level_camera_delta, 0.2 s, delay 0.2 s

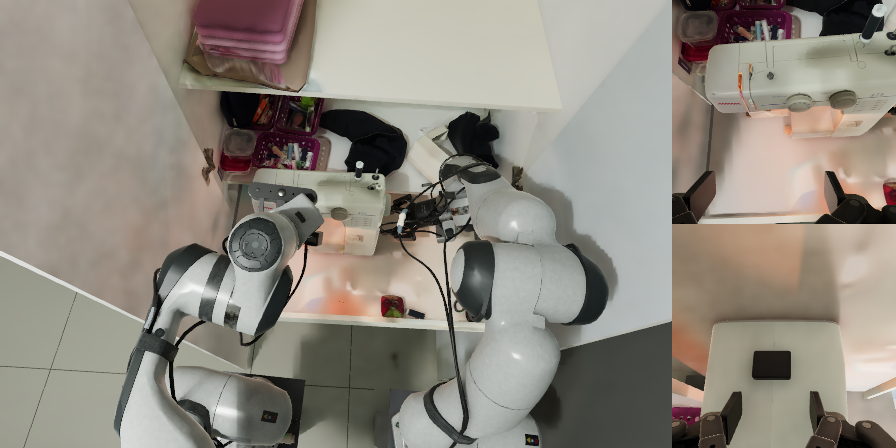R 163 1074 508, -82 57 4, -5 0 -100, 60. L -88 789 348, 2 89 45, 99 3 -11, 90. Camera 1168, 2 91 42, 100 -2 0

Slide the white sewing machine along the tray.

R500503502500500500501
